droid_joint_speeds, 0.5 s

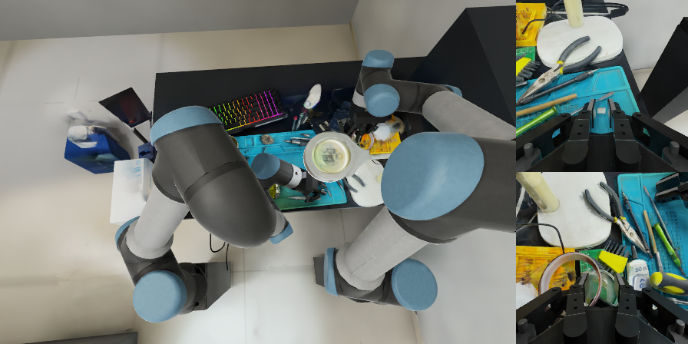R joints -192 -71 109 -107 -94 169, 469 -288 73, -36 0 -93, 0 100 0, 34. L joints -241 -52 130 -208 -116 28, 299 -167 25, -10 -73 -68, -99 14 0, 17. Camera 75 56 898, 32 0 -95, -5 -100 -2

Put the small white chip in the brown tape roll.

[0.00, 0.00, 0.00, 0.00, 0.00, 0.00, 0.64, 0.00, 0.00, 0.00, 0.01, 0.00, 0.00, 0.82]
